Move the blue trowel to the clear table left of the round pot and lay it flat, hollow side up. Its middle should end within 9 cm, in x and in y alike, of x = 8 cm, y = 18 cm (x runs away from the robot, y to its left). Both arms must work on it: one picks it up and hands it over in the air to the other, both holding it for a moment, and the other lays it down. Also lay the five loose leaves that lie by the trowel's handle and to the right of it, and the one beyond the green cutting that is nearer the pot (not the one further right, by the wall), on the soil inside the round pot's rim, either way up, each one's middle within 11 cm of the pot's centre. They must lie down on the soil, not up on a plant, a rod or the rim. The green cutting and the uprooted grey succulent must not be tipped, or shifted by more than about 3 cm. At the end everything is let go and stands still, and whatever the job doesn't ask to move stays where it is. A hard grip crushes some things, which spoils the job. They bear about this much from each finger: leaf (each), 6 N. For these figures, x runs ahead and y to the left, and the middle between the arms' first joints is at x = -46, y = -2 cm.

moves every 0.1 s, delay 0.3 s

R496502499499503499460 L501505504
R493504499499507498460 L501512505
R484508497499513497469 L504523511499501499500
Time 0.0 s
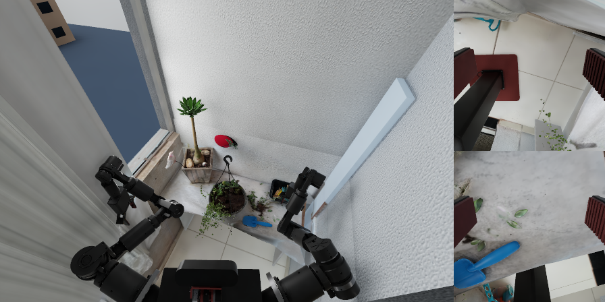C548 R602789391499600495573497432088e580757346 L374755360496600499503501600088e429724361

R477513494499518496489 L505532517e516513484
R468516490499522495505e454499479 L510542521499502498500e518518478
R462518488499527494500e452498474 L515548525500503497500
R459518485500527494500 L520550523499503497500
R460517484501526494500 L525550521499503497500e472564469
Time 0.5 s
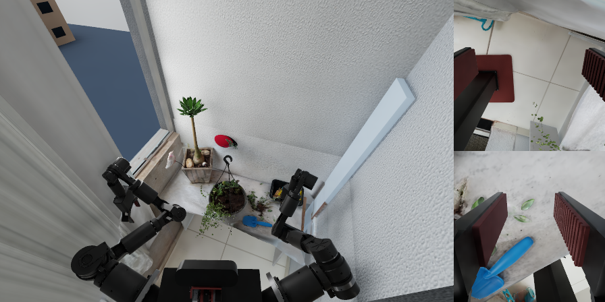C548 R594794388503600492553492416043e571758341 L375765368496600501503499600087e432730355

R462516483502525494500e475504468 L530548514498505498500
R465514483502522494500e497513472 L534546508498506499500
R474512486502517495500 L536538502498506499500
R480511489503512496500 L538531497498506499500
R488509493502508497500e512511489 L533522495498505499500
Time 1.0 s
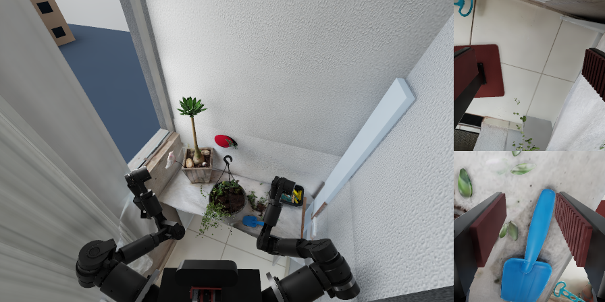C548 R574802380510599491500490400044e552759327 L390788383502600503505497600087e426753341

R494508496501503499500e513510495 L526516492498504499500
R499504500 L517510494
L510507495
Re511504504 L503504496
Re511504504 L498503496
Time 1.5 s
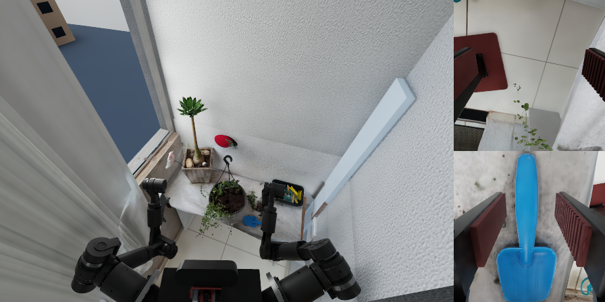C548 R567807375513599491481494402044e556764320 L409799383506600502512498599087e414766329

R502500502 L497503497
L498502497
L498502497
L497502498
L498502499
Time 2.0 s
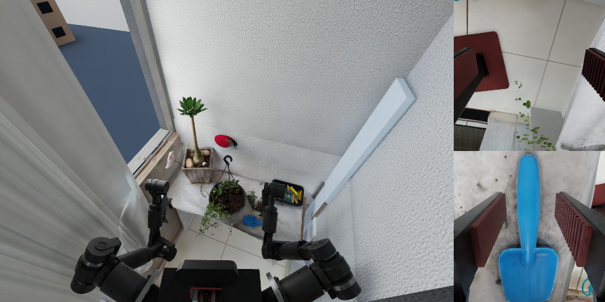C548 R567807375513599492481494402044e558765320 L411800382505600501513498599087e413767328

hold
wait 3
R503506499499501502500
R506513499497502504500
R507518498497502504500e520509502
R506521498498502503500e525512499
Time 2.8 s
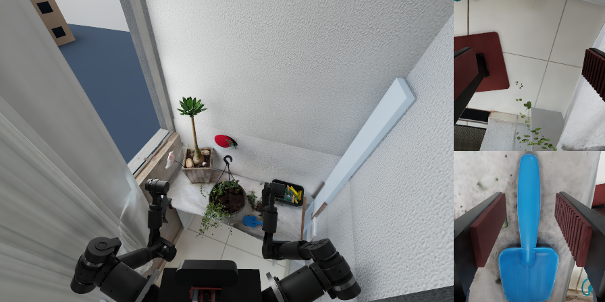C548 R567807375512599492481494402044e559766320 L411801382505600501513498599087e413767328

R506517498
R503510499
R501505499e512504500
Re511503502
hold
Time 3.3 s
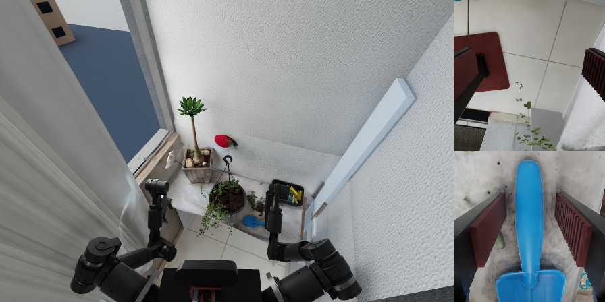C548 R570815375507599488479490403044e566769320 L411801382505600501513498599087e413767328

hold
hold
R500498500500500500469
R500496500500500500469
R500498500500500500478e511501505
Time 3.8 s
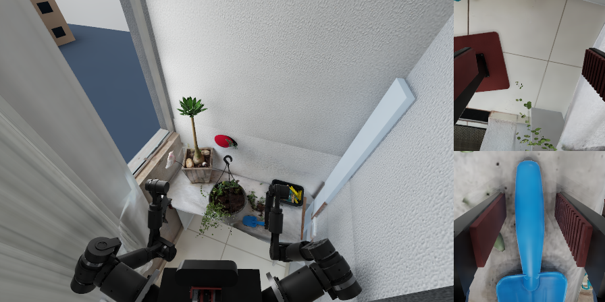C548 R570816375507599488478490403044e569770320 L411801382505600501513498599087e413767328

R500499500500500500490e510502504 Le492502500
R500494500500499499490 L506499498500501499500e492503500
R497489499500500499490 L510499498
R486484492499500498490 L523499494500501499500
R477482485499500497490e499496506 L534498491500502498500
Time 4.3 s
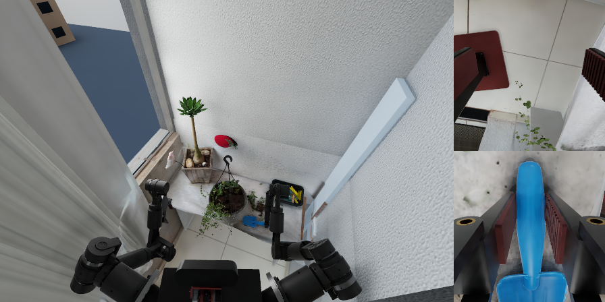C548 R569815374507599488478490403024e571770321 L411801381506600501513499599087e412768328

R465485477500499497490e494497499 L544497486500503498500
R458488473500498497490 L550496482500503498500
R450491471 L552495480500505499500
R448494471 L552494478500504499500
R447495473e481494489 L552493477500504498500
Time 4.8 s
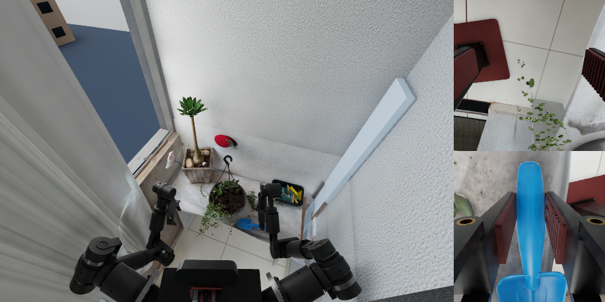C548 R558808366512598486477489403024e568768322 L427799377509600501514498599087e412768326

R446495475500499502490e483493492 L551493476500504498500
R447495479501498503490 L550493475500504499500
R445495481502499504490 L550492474500504499500
R449496485502498506490e497494508 L545492476500503499500e505489514
R453497488502497506490 L541493477500503499500e506489514
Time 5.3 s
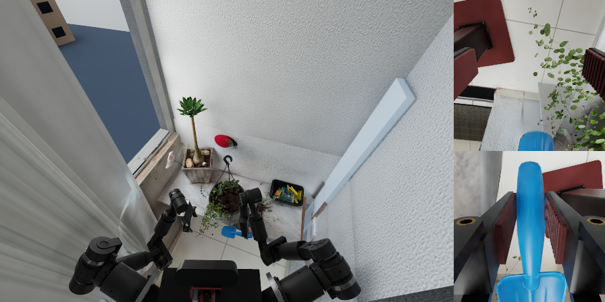C548 R531805353512598486476489403024e556765316 L455796365512599500518498598087e413767327

R463498493502498505490 L532495481
R470498495502499505490e499496507 L525497484500502500500
R480501497501499503490e504498508 L518500488
R489503499501499502490 L511502491
R495502500 L504502495
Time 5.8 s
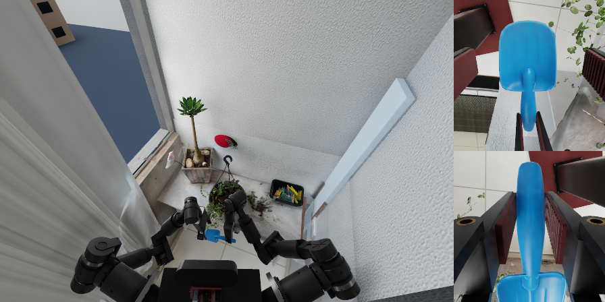C548 R507803346502599490477491403024e553762317 L476792354514599500521497598087e417762332

Re502500504 L500501497
Re502499505 L499501497
L499501497
L499502498
L499502498
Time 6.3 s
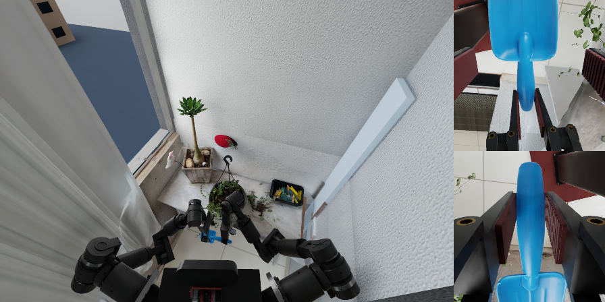C548 R503804346499600491478491403024e554762319 L481792351515599500522497597087e418760333

hold
hold
hold
hold
L499505499
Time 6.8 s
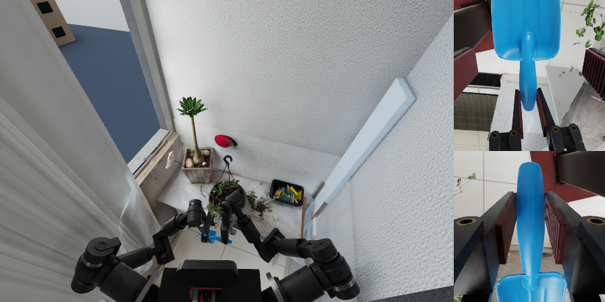C548 R503804346499600491478491403024e554762319 L481792351514599500522497597087e418761332

L499511499
L499518498500499499500
L499524498
L500522499
L500518499
L500513499
L500508500
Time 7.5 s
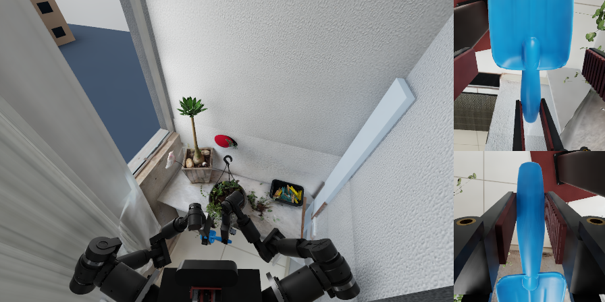C548 R503804346499600491478491403024e554762319 L481800350516599500521497598087e414764330

L500504500500499500473
L500501500500499500473
L500500500500500500480
L500500500500500500487
L500500500500500500487
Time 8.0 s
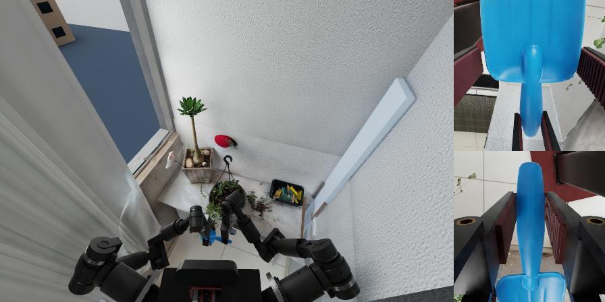C548 R502804346499600491479491403024e554762319 L481805350515599500521497598077e411766328

L500500500500500500487
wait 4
R500500500500500500525
R500500500500500500525
R500500500500499500520
hold
hold
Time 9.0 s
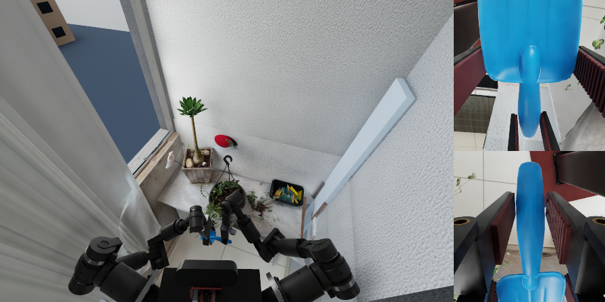C548 R502804346499600491478491403036e554762319 L481805350515599500520497598073e411766328

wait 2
R501494501
R501487501
R507477503500500499500 L496495501499499500490
R513469505500500498500e499487524 L492490502498498501490
R528471512500499497500e509489531 L483481506497496502490
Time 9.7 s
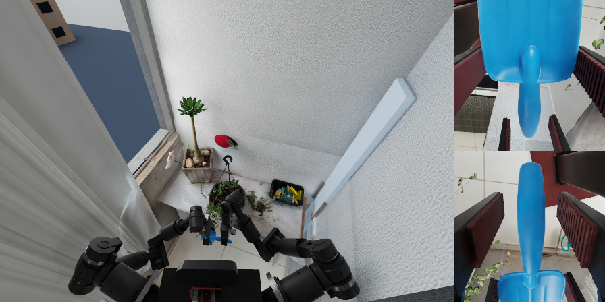C548 R503803346500600491478492403047e554761321 L481805350515599500520497598073e411766328

R542476519500497495500 L475474510496494503490
R547488525500498495500 L468469516495490504490
R548497530500498496500 L462467520495488504490
R546503536500498496500 L460470526496487504490
R543507539501498497500 L459474529497485504490
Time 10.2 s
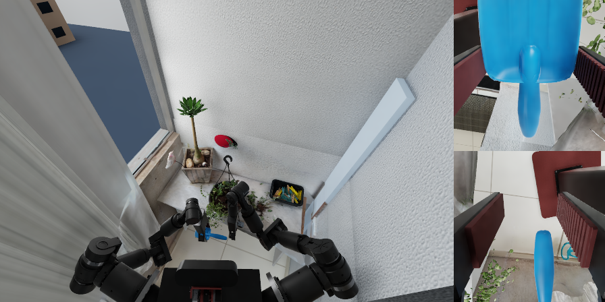C548 R517790351506599491481492402047e558757332 L472796353511599495512504599073e413763332

R538508543501499498482e539495525 L460480534498484504490
R535509546501499499482e537492525 L460486538499483504490
R531510550501498499489 L462494542501482503490
R526509552501498500500 L465501544503482502490
R521508553501498501500 L469510545504482500490e487502505
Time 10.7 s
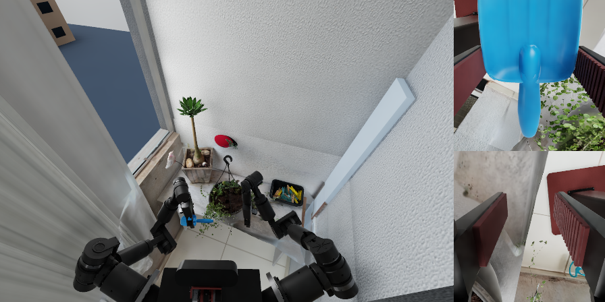C548 R538793371511599492486493401034e575755344 L451783368505599491485510598073e415757341

R518507554502499502500 L472517546505483500490e490505499
R514507555502499502500 L478524545506483499490
R511507556502499503500 L482529544507485498490
R507507556502499503500 L485535542507486497490e494514486
R504507556502500504500e489478514 L488538540506487496490e502515482
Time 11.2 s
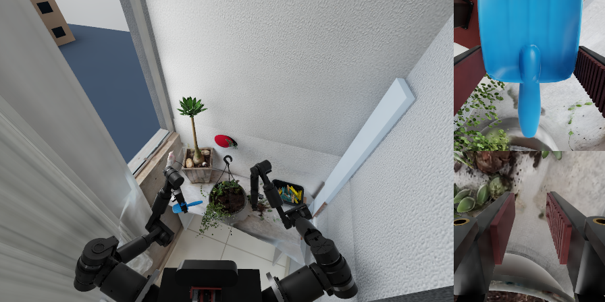C548 R550797398509599495491496401028e586748354 L436787392506600500455503589073e408756346

R501508551501500504500e486478513 L494539533506489496490
R498510545501500504500 L496539530506491496490
R497510535501499503500 L498535522504493497490
R497511527501500502500 L499530516503496498490e507507487
R498511516 L501521510e510504491
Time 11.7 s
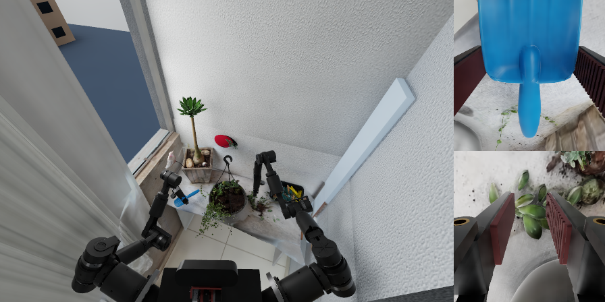C548 R553802427503600498494498400028e584737362 L430805415511598515435496576073e403762340

R499510507 L503514504500498499490
R499506502 L501507502
L500502500
hold
hold
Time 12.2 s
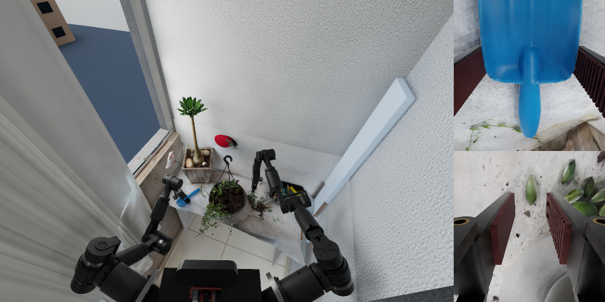C548 R552808437500600499494499400028e581730365 L430817421513597520431495572073e404766335

R501504500500502501500 L500500500500500500514
R502508500500504501500 L500500500500500500513
R503514500500506501500 L499494499500500500511
R503518499500507501500 L499487497
R502516499500504500500 L498472494
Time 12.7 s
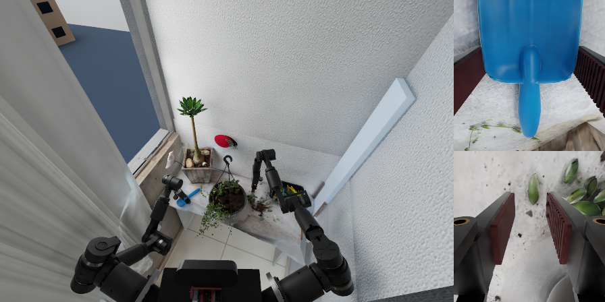C548 R552808438500600500493500400028e581730365 L430817421513597520431495572077e404766335

R501514499 L498460492
R501509499 L501456491e519489510
R501506499 L503456490e523487510
R500503500 L506469491
L505480495
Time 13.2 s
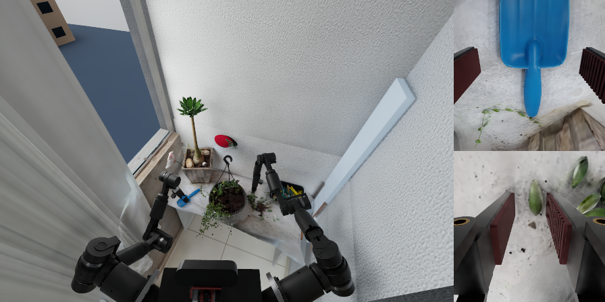C548 R553815438499600500486500401028e582733364 L429805418512597519430495572084e406764338

L502491498
L501497500
hold
hold
R500501500
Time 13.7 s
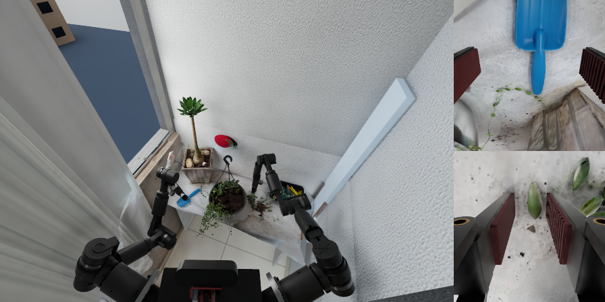C548 R553817438499600500485500401028e582734363 L430793414513597519430495572084e412760341

R500502500
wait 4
R500499500
hold
R500499500500501500484
R500499500500501500484
R500500500500500500489
hold
hold
hold
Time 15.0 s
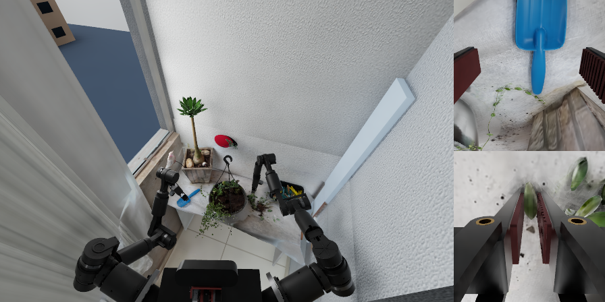C548 R553817438499600500484500401012e582734363 L430793414513597519430495572084e412760341

R500494500500499501500
R500487501
R499476502501496504500
R497467504502492507500
R493460501504486510500
R489456497505481511500
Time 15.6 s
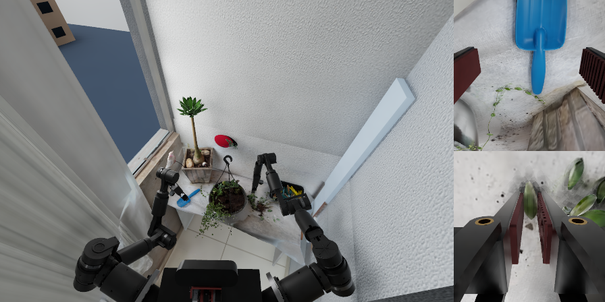C548 R553813437497600500487500401012e583734363 L430793414513597519430495572084e412760341

R484458489507480508500
R480461482509479506500e505515492
R475467473509478502500e498515491
R472471468509479499500
R469479464509479495500
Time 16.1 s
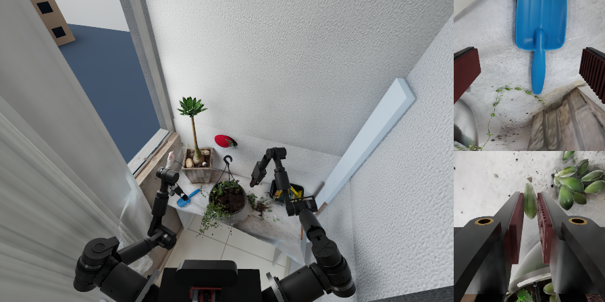C548 R547791435481598506518510402012e590736363 L430793414513597519430495572084e412760341

R468486462508481492500
R469501465506484491500
R471513470505486491500
R480522481503491493500e484512487
R487527492502496496500e489514487
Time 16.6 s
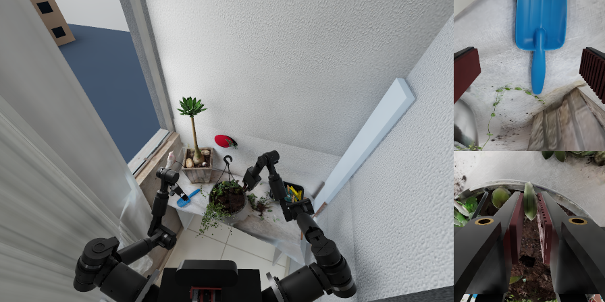C548 R531781418484598513554520418012e586742359 L430793414513597519430495572084e412760341

R493522497
R498515499
R500508500
R500503500
hold
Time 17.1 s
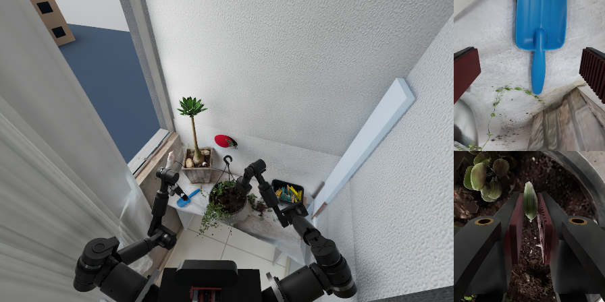C548 R523790412491598517564519426012e581747354 L430793414513597519430495572084e412760341

hold
hold
R501495498499500500518
R501489497499500500518
R505479494499503501513
R508471491499505502500
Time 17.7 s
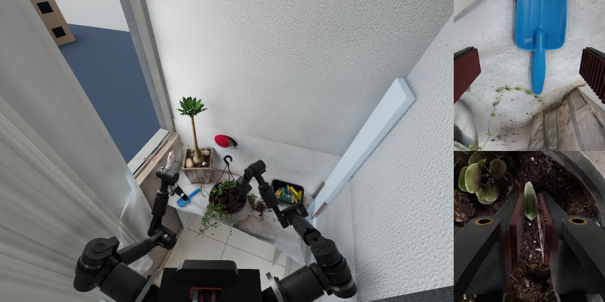C548 R524792412491598516564518425015e581747354 L430793414513597519430495572084e412760341

R520478486496512503500
R532488481493520504500
R538502481492522502500
R540512482492521500500
R540517484493519498500
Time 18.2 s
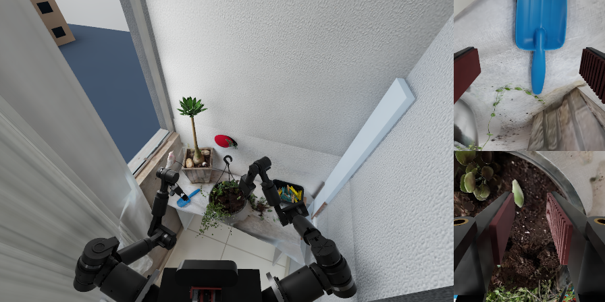C548 R530782406490599512552516416029e581746355 L430793414513597519430495572084e412760341

R539518486494517497500e510516487
R529514490496512497500e507512490
R519509494498508498500
R509504497499503499500
R503501499
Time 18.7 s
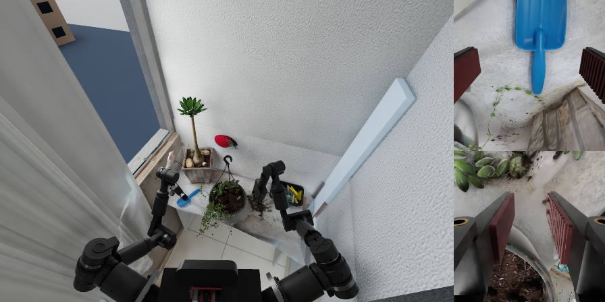C548 R550788397494600503520504402029e587753350 L430793414513597519430495572084e412760341

hold
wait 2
R509507499499504498500e501504496
R534521495498512494500e505514487
R562535487497521489500e511523476
R576541477495526485500e513527469
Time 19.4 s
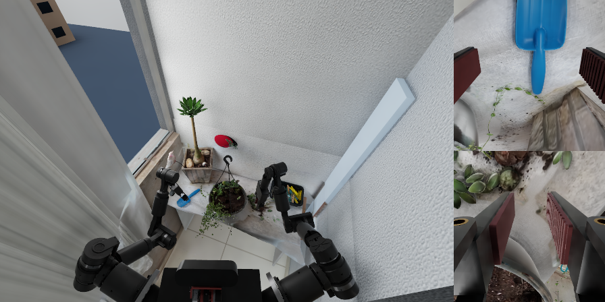C548 R553790396496600502514502401029e589756348 L430793414513597519430495572084e412760341

R573535471495524485500e512523470
R550522476496516490500e509515479
R521509489498506496500e504506491
R504502498
hold
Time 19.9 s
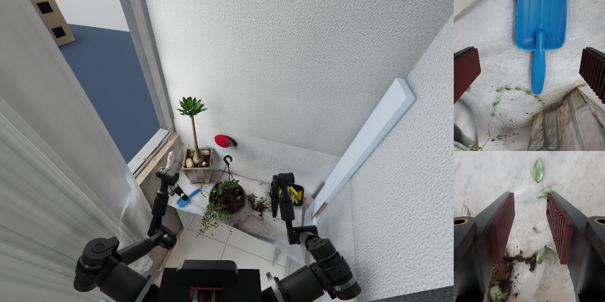C548 R585806387517598493477497403029e594765337 L430793414513597519430495572084e412760341

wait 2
R502506499501500500500
R505513497503500500500
R506518496
R505519496501500499500
R503514498
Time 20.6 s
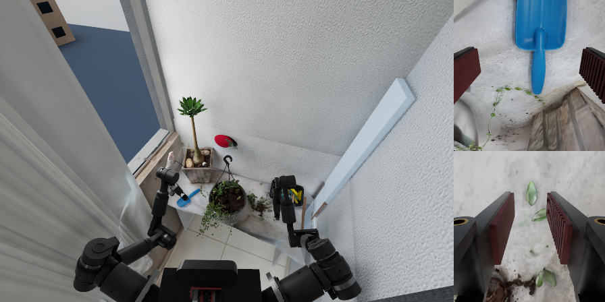C548 R589809385519598492474497403029e595767334 L430793414513597519430495572084e412760341

R502509498
R501504499
hold
hold
hold
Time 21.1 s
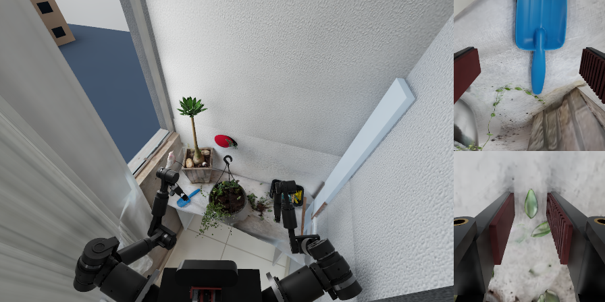C548 R591815384519598494474500403029e596771328 L430793414513597519430495572084e412760341

R500501500500500500483
R500500500500500500483
R500500500500500500489
hold
hold
hold
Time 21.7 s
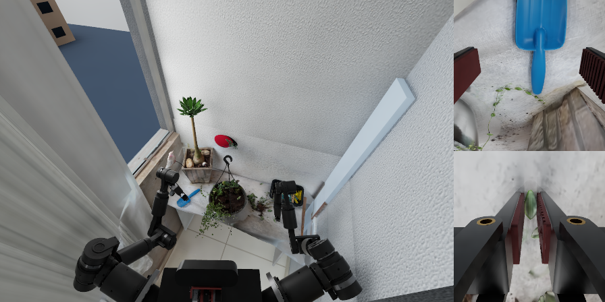C548 R591816384519598494474500403011e596771328 L430793414513597519430495572084e412760341

R498494501
R496488502500499501500
R487479507500497502500
R480472510500495502500
R469467515500492504500
R462465518500489505500
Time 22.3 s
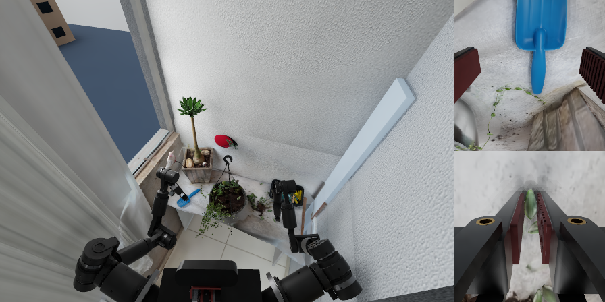C548 R589813384519598494475499403011e595769330 L430793414513597519430495572084e412760341

R458466519501487505500
R456468519501487505500
R454471518501486506500
R453473516501485507500
R452476514501483507500
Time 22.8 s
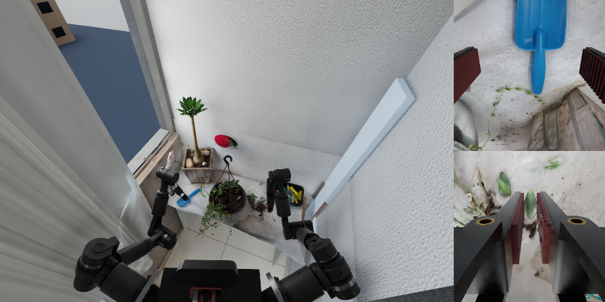C548 R572796392512599497493498400011e587760343 L430793415513597519430495572084e412760341

R451479513502482507500
R450482511503482507500
R449485509504482507500
R449492506504480507500
R449497503505479507500e490496499
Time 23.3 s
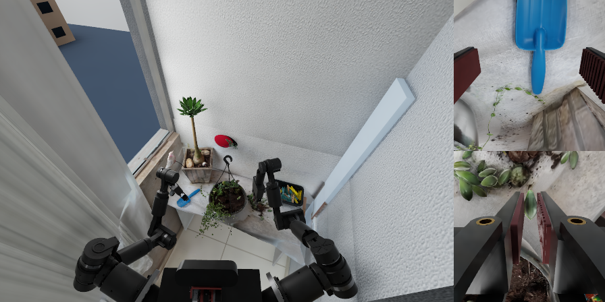C548 R547784400500600501524501403011e576750351 L430793415513597519430495572084e412760341

R454507499505482506500
R460515497505483505500
R471520496504488504500
R481524497502493502500
R490520498501497501500
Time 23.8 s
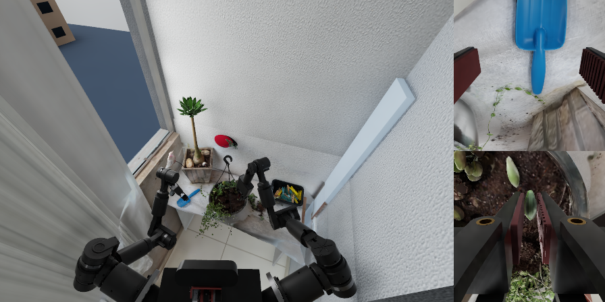C548 R521783403486599508556515418011e569747351 L430793415513597519430495572084e412760341

R495514499
R498507500
hold
hold
hold
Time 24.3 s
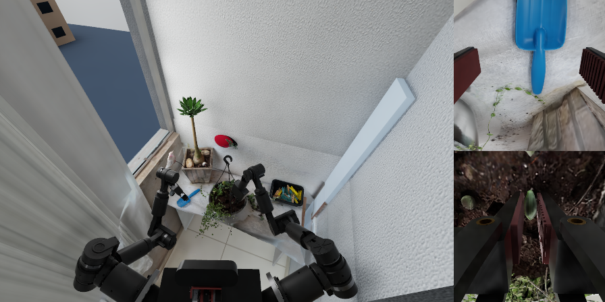C548 R514792402483598510563519424011e569752346 L430793415513597519430495572084e412760341

R502495500500498500519
R504490499500498499519
R511482499500495498513
R518475501500490498500
R531478500499484496500
